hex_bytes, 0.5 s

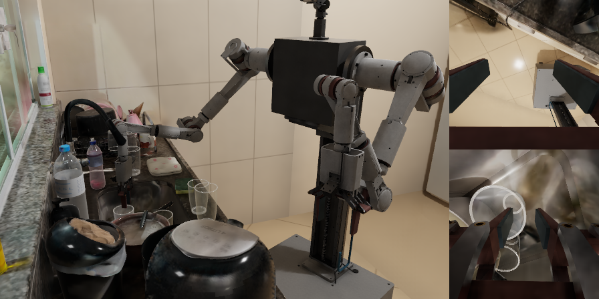R -407 752 1420, -2 100 -6, 14 6 99, 31. L 258 472 775, 3 100 -1, -68 3 73, 78. Base. Head -34 49. Camera 730, 0 34 94, 100 0 0

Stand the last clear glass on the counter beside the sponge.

7E780C9A47F67F57FEFFF800800800800800800000800800800800800
